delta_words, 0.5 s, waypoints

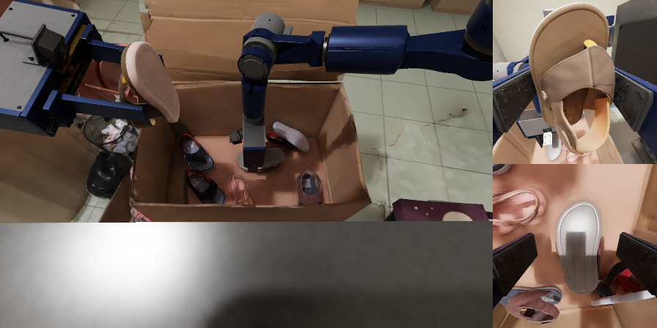R 15 553 312, 1 100 5, -1 -5 100, 86. L -125 212 214, 98 13 -12, -14 10 -99, 68. Base. Head 0 63. Camera 628, 0 89 45, 100 0 0

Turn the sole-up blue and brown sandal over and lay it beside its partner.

R right 2 down 15 near 1 ccw 1 tipright 1 close 1 L tipaway 0 close 40 B500500500 E500499
